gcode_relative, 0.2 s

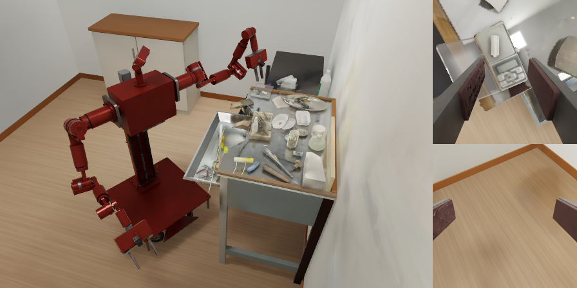R 611 -405 -232, 75 0 -66, 0 -100 1, 94. L 211 777 133, 31 2 -95, 8 -100 0, 42. Base. Head 47 37. Camera 1383 -652 1142, -56 50 -66, 67 75 0

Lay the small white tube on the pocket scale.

M2
